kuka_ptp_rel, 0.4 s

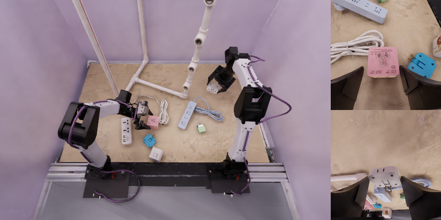R joints -2 127 117 -66 -6 40, 462 -282 103, 23 9 -97, -64 -74 -22, 71. L joints -14 101 49 -21 65 73, 264 91 48, -12 -91 -41, -99 13 -1, 82. Camera -108 10 855, 48 0 -88, 0 -100 0

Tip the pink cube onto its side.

R: GRIP(30.0)
L: PTP_REL {A1 -1.66, A2 0.54, A3 -0.85, A4 4.31, A5 -0.60, A6 -3.42}
L: GRIP(83.3)
